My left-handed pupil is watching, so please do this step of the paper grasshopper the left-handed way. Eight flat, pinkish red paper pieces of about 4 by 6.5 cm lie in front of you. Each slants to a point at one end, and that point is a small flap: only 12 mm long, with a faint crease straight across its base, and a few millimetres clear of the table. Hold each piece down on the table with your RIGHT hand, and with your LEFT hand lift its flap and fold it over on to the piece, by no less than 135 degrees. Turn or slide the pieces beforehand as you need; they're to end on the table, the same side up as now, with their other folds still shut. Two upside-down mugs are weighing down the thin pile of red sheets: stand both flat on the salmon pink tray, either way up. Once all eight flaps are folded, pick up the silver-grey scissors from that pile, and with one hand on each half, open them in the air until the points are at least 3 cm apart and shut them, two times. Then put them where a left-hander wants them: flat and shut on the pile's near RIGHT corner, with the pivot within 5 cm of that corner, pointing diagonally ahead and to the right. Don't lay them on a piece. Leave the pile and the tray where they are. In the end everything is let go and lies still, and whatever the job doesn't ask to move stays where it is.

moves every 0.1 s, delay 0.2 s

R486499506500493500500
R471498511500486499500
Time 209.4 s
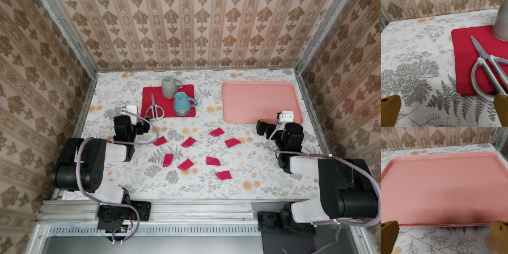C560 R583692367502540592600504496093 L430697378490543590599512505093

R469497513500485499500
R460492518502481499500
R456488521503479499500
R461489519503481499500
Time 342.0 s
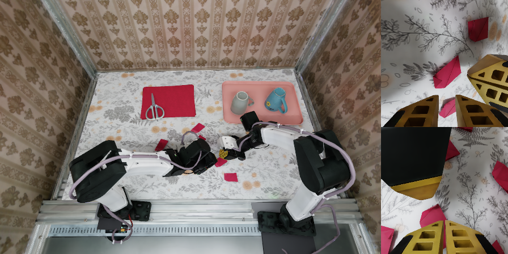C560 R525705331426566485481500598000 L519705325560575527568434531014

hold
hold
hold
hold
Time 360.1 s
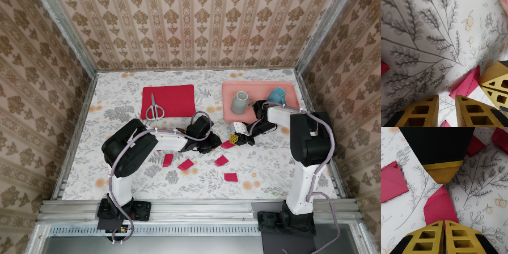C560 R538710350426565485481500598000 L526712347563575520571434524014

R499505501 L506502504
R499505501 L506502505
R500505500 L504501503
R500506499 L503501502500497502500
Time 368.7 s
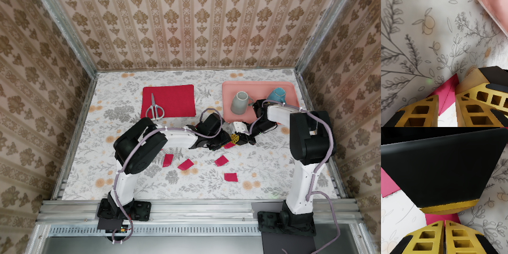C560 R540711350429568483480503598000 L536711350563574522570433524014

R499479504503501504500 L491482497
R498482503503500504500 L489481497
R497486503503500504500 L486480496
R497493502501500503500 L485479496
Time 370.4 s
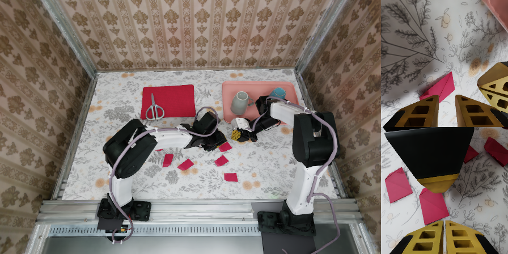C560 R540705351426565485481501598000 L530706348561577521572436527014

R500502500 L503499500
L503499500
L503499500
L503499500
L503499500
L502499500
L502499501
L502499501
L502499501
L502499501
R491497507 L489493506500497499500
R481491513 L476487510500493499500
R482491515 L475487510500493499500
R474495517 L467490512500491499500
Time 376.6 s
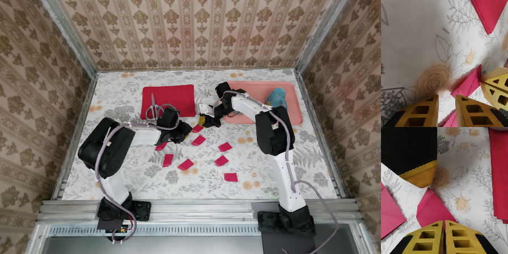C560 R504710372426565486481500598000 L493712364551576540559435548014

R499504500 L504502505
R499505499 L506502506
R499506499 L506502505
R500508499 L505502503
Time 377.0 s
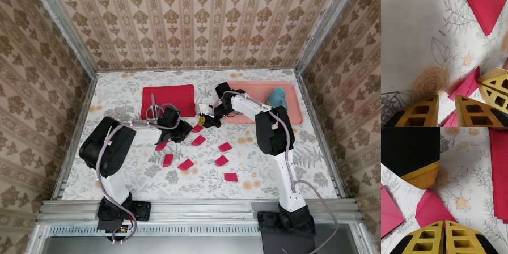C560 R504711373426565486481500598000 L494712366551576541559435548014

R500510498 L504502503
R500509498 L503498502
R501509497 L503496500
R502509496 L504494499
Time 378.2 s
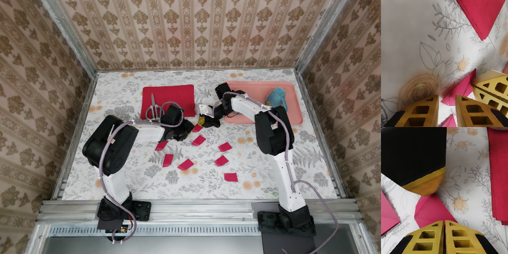C560 R503711373425565487481498598000 L496712367548577541559436549014

R501505497 L507491499501502497500
R501505497 L506491500501501497500
R501505497 L506491500501501497500
R501504497 L504492500
R501504497 L503493500
R501504497 L499496500
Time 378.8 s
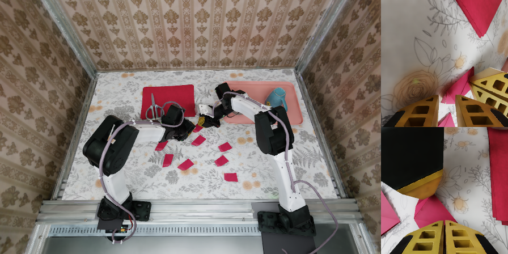C560 R503711373425565487481499598000 L497711367549577541559436549014

R501504497 L498498501
R501504497 L497500501
R501504498 L496502500
R502504498 L496503500
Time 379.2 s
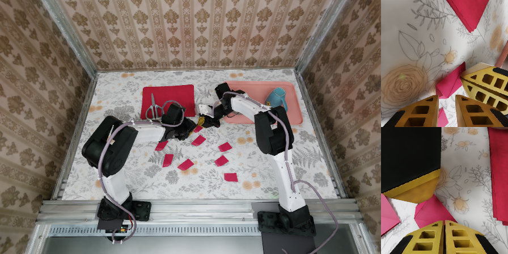C560 R503712373425565486481499598000 L498709367552575541558434548014

R502504498 L496503500
R502503498 L496503500
R502503498 L496503500
R502503498 L497503499
R502503498 L497503499
R501503498 L497503499
R501503498 L497503499
R501503498 L498503499
R501503498 L498503499
R501503498 L498502499
R501503498 L498502499
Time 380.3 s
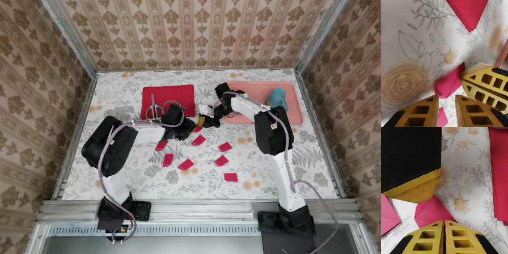C560 R503712373425565486481500598000 L498709367552575541558434548014

R501503498 L499502499
R501503499
R501503499
R501503499
R501505498 L500499502
R502507498 L501498505
R502505498 L502499506
R501504499 L504499507
R501504499 L504499507
R501504499 L504499507
R501504499 L504500506
R501504499 L503500506
R501504499 L503501506
R501504499 L501504503
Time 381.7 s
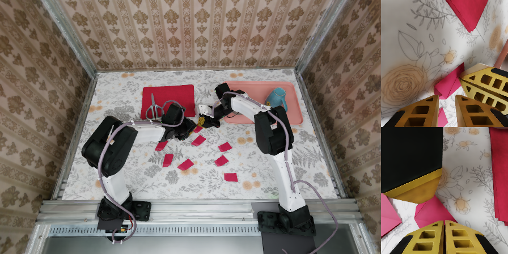C560 R503712373425565486481500598000 L499709367552575541558434547014

R502504499 L498509499497500502500
R501504499 L497511496497500502500
R501504499 L497507497498500502500
R501504499 L498504498
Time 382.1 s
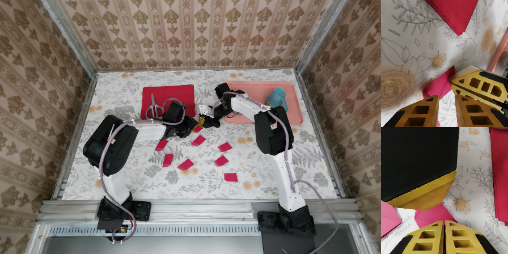C560 R503712373425565486481500598000 L500708369553574542557433547014

R501504499 L498504498
R502504499 L498504498
R501504499 L498504498
R501504499 L498504498
R502504499 L498504498
R502505499 L499505499
R502506499 L501506500
R502505499 L501508501
R502504499 L502509501
R501504499 L501511500
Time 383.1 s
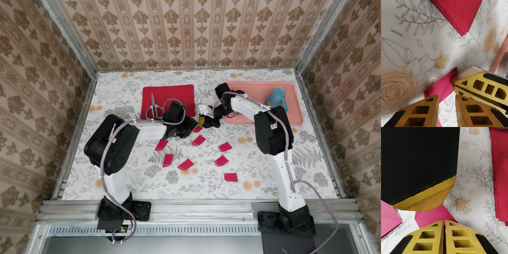C560 R503712373425565485481500598000 L500709370552574542558433547014

R502503499 L501512500
R502502500 L501510500
R502502501 L502507500
R502501502 L502507501
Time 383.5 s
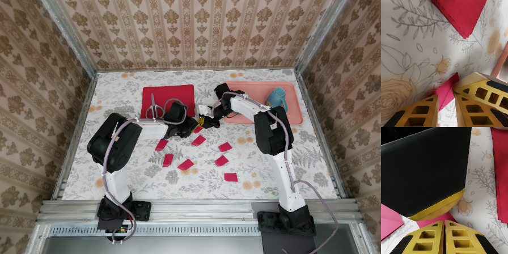C560 R503712372425564485481501598000 L500710370552575541558434548014

R502500502 L503507501
R502500502 L502507500
R502499502 L501508499
R502494502 L501507498
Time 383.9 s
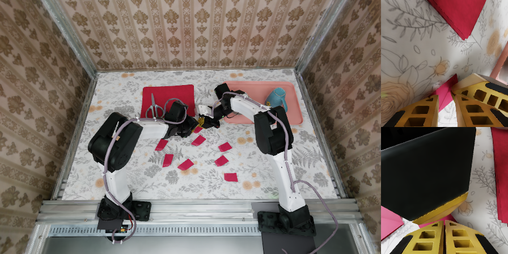C560 R503712372425565485481501598000 L501710371552575541558434547014

R502490502 L501506498
R503484504 L501506498
R504479505 L500505499
R505476507 L499504499
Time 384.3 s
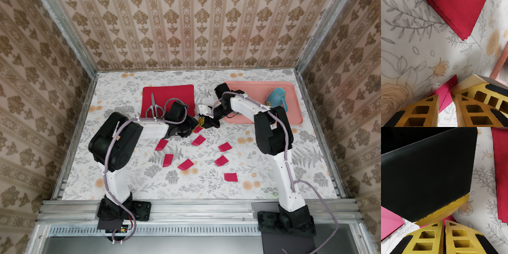C560 R503711372426565484481502598000 L501711371552575542558433547014

R506473509503500502500 L499504498
R504474511505500503500 L499502498
R502474512506500504500 L499500498
R500474513508500505500 L499498499
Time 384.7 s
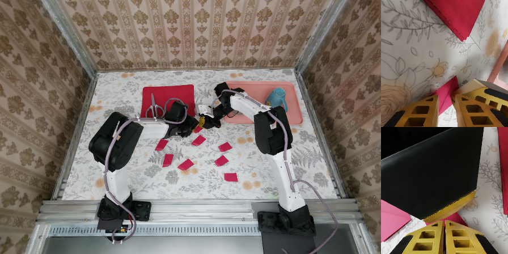C560 R504711371429568481481507598000 L501711372552574542558433547014

R500475514508500506500 L500495499
R500475515509500506500 L500490499
R500475515509500506500 L500486500
R498475513509499506500 L497485497
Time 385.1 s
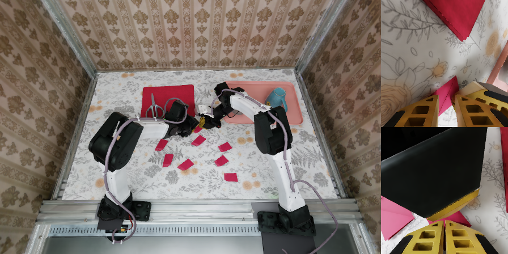C560 R505711370430568481482509598000 L501710372552575541558434548014

R498475513508500506500 L494483495
R498476512508500506500 L493482494
R497478510507500505500 L492481492
R494478508506499505500 L492480491
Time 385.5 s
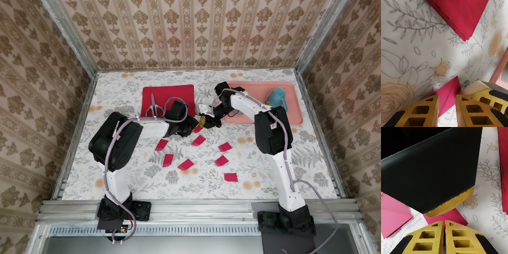C560 R505711371429568482482507598000 L501711371550577540559436549014

R493480506506499505500 L491478491502501498500
R494485504504499504500 L491477493503501497500
R497492501 L493477496504501497500
R499500499 L496478498504501497500
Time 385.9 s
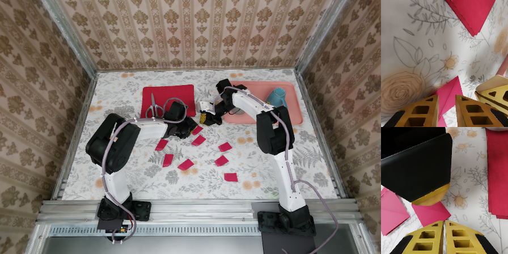C560 R505706373427567485481502598000 L499710368549578538560438551014

R500505498 L499478500505501496500
R500505498 L500478500505501496500
R500505499 L501477501505501496500
R501505499 L501477501505501496500
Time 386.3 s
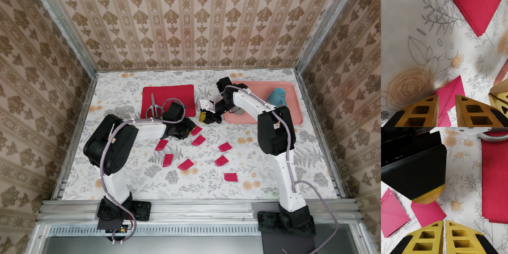C560 R504704374426565485481500598000 L497710367548579538560439552014

R501505499 L501479502505501496500
R501505499 L500485502504501497500
R500505499 L501493501502501499500
R500505499 L502498500
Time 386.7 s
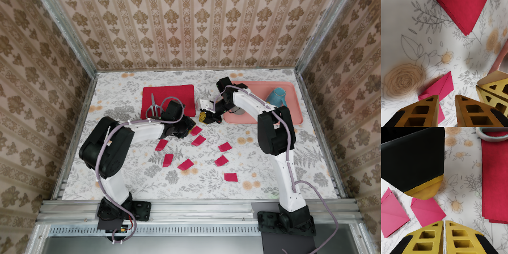C560 R504704374426565485481500598000 L497706368550577540558436550014

R501504499 L502499500
R501504499 L502499500
R501504499 L502499500
R500504499 L502499500
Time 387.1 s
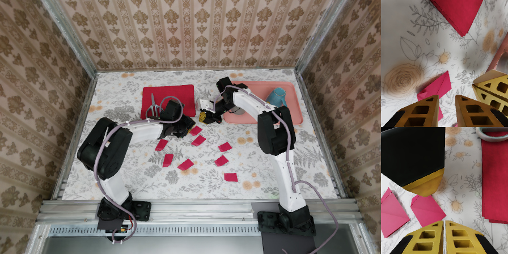C560 R504704374426565485481500598000 L497705368550576541558435549014

R501504499 L502499500
R501504499 L502499500
R501504499 L502499500
R500504499 L502499500
R500504499 L502499500
R500499491 L498494487500502499500
R500495484 L493488473501504499500
R501493483 L491488473501503499500
R498483482 L491492468500504500500
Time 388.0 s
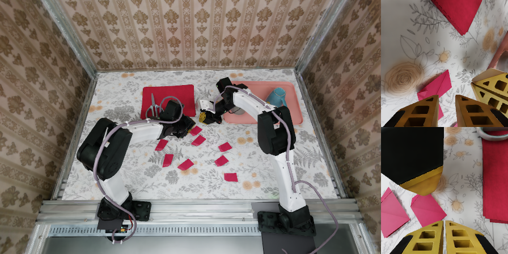C560 R505706373426566485481502598000 L496705366551576541559435548014

R495475481506500501500 L491501462499505501500
R493476479506500502500 L489508457497505502500
R492479477506501501500 L490511461498505502500
R493484478505501501500 L492512470499504501500
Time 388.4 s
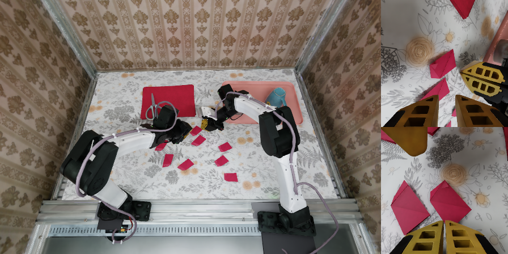C560 R507708365427566482481506598000 L493701357553574541559433545014

R494486480505501501500 L494514475499504501500
R495486489505501501500 L497510483500503500500
R495488498505502501500 L504506495501502499500
R496491502505502501500 L509504503503502498500
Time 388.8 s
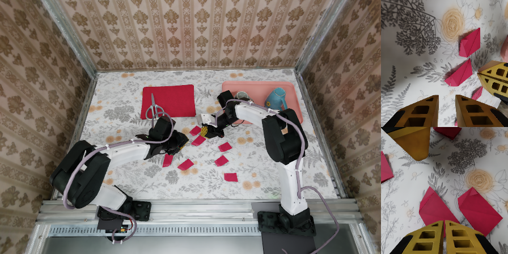C560 R506707356427566481480506598000 L489705346553577536562436545014

R497493502505502500500 L510506505502501498500
R497494501504501500500 L509510504
R497491501504501500500 L507512502
R497493501503501500500 L507511502
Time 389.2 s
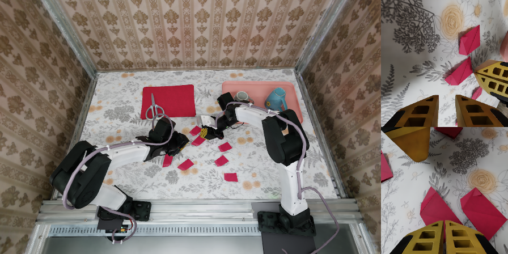C560 R506709356426565483481504598000 L490705346554575537562434543014

R498495500 L508511503
R498497500 L509512504
R498497499 L509510504
R498497499 L508506504
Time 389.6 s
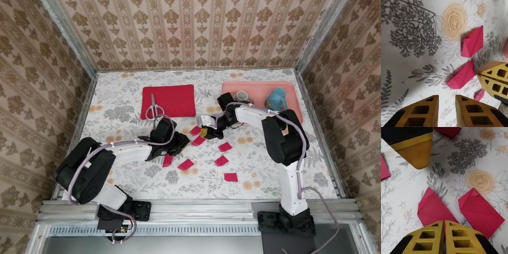C560 R505709356426565484481502598000 L491708347554576537562435543014

R498497498 L507502504
R498497498 L507502504
R499497498 L506502503
R499496498 L506502503
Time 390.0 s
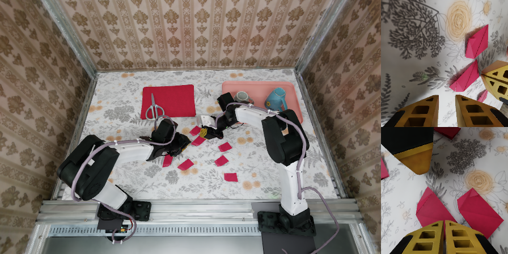C560 R505709357426565484481502598000 L492709347554576536562435544014

R498496498 L505501503
R498494500 L504500504
R499493501 L503498504
R500492502 L501499502
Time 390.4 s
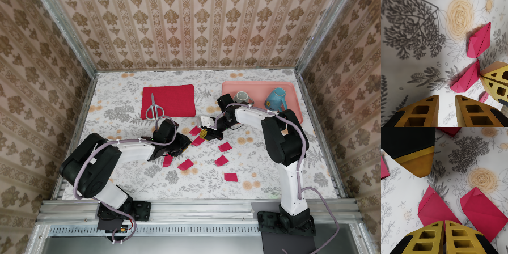C560 R505710356426565484481503598000 L493710347554576536563435543014

R500494502
R500497501
hold
hold
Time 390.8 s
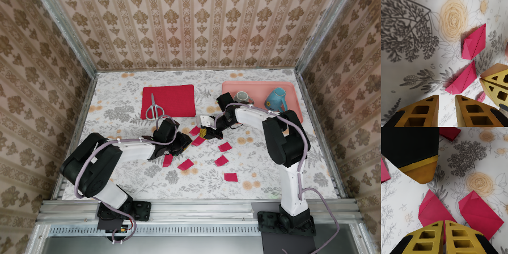C560 R505708356426566485482501598000 L493709348555575536562434543014

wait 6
R499505500 L501505499
R498509499 L503508498
R498510499 L504509499
R498512499 L502508501
R498511499 L500505502
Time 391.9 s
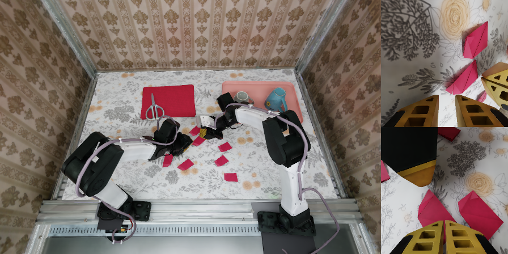C560 R505708356426565486482501598000 L494711348555575536562434543014

R498512499 L499503502
R498512499 L499502501
R498511498 L498502501
R498511498 L500503502
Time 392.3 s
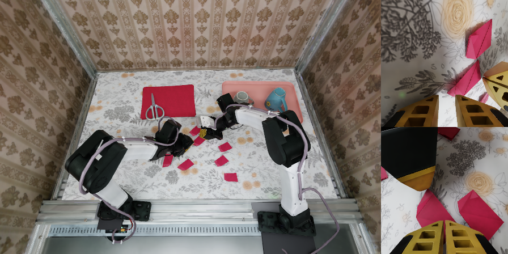C560 R505709356425565487482500598000 L495712348555575536562434543014

R499511498 L502504504
R499512497 L504503505
R500513497 L505501506
R500515497 L505501505
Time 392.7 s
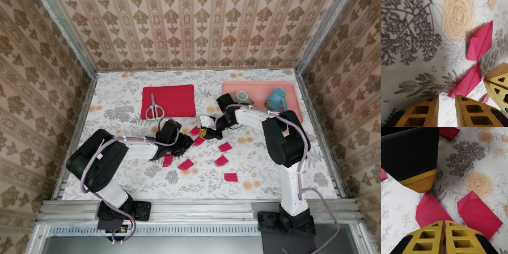C560 R504709356425565487482499598000 L495712348555575536562434543014

R502516497 L505500504
R502513498 L504498502
R501510498 L503496501
R501508499 L503493500
